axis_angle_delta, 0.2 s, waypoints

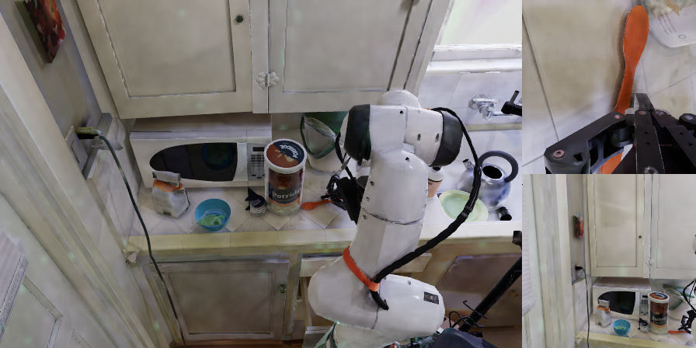R 376 -391 15, 68 18 -71, 73 -19 65, 0. Camera -80 400 1077, 48 -49 -73, -71 -70 0

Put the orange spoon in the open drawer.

position: 0.1 0.5 1.5; rotation: -0.31 0.92 0.25 1.9; gripper: 4.0
